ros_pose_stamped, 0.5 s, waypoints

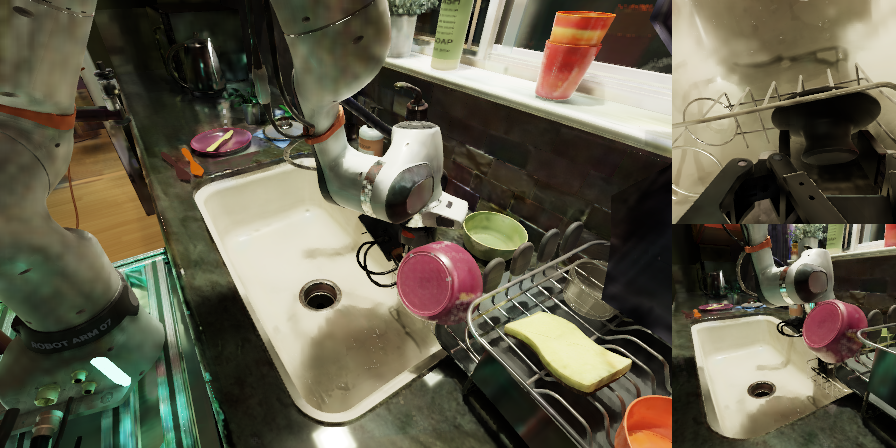R 567 -82 -82, 11 -13 -99, 22 97 -11, 53. Camera 180 -415 452, 37 69 -62, 88 -48 0
pose: {position: {x: 0.5672, y: -0.0823, z: -0.0820}, orientation: {x: 0.107, y: 0.991, z: -0.060, w: 0.060}}
gripper: {position: 0.0533}

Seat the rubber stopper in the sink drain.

pose: {position: {x: 0.5678, y: -0.0820, z: -0.0834}, orientation: {x: 0.105, y: 0.990, z: -0.063, w: 0.065}}
gripper: {position: 0.0536}
